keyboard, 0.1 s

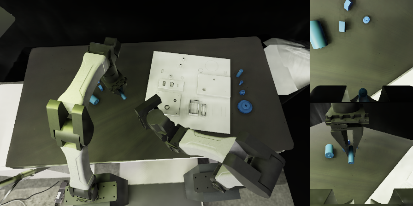R -58 801 303, -55 41 73, 80 0 60, 31. L -150 777 378, -2 100 5, 77 -2 64, 12. Camera 877, -1 92 40, 100 1 0

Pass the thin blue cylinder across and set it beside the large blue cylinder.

R> d14 r1 w3 k1 e2 x1 L> a12 f1 w3 k1 e1 l1 x12
